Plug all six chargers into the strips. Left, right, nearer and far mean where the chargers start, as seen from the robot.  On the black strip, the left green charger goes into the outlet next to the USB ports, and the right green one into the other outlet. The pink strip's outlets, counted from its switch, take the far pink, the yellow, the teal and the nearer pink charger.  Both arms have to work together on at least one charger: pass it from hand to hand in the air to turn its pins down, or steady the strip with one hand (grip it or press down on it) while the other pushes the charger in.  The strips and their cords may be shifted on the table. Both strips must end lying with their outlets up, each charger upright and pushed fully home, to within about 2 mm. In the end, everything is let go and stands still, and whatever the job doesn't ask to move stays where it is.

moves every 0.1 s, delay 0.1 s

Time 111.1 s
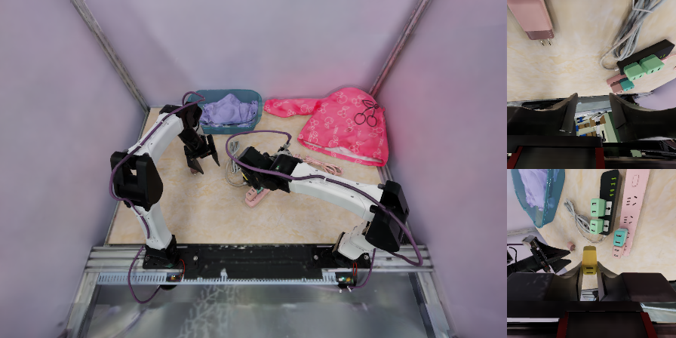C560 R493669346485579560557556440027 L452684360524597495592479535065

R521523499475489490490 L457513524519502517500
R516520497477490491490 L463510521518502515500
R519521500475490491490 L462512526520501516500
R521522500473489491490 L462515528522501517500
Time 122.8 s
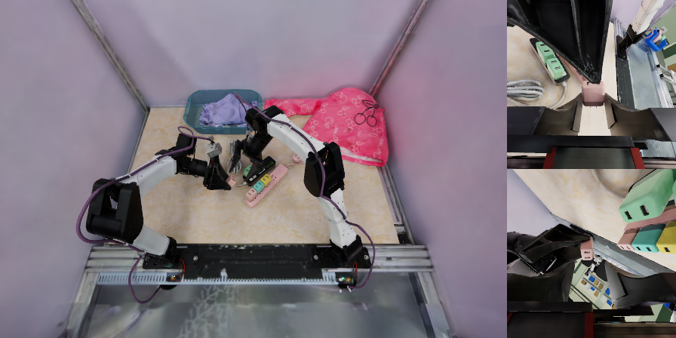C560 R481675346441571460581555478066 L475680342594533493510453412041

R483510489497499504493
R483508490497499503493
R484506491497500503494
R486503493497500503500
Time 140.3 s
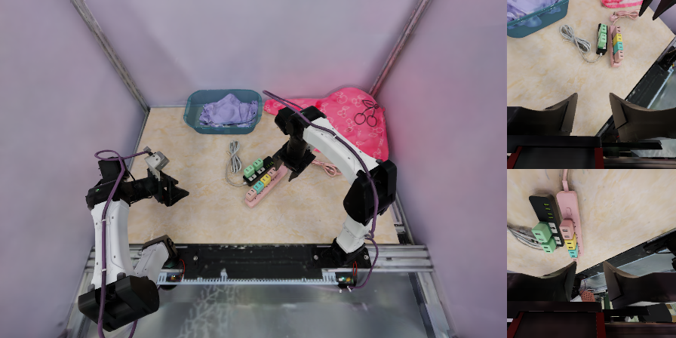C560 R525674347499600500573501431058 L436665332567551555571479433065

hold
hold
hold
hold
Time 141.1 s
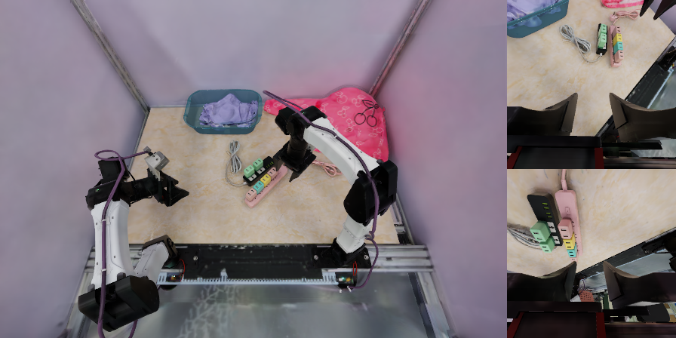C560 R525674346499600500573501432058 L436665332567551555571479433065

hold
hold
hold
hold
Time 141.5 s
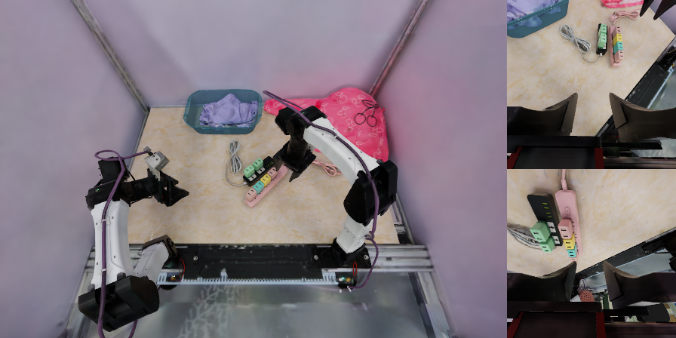C560 R525674346499600500573501432058 L436665332567551555571479433065

hold
hold
hold
hold
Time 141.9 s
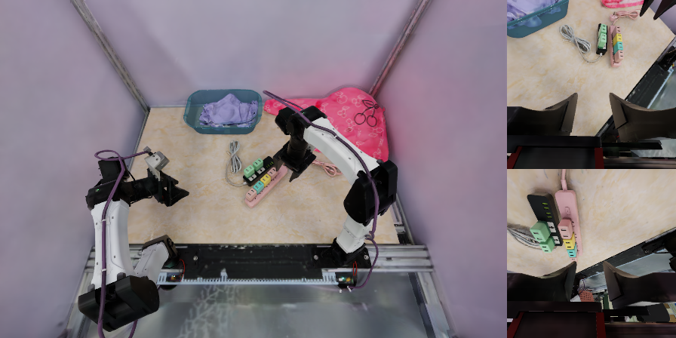C560 R525674346499600500573501432058 L436665332567551555571479433065

done
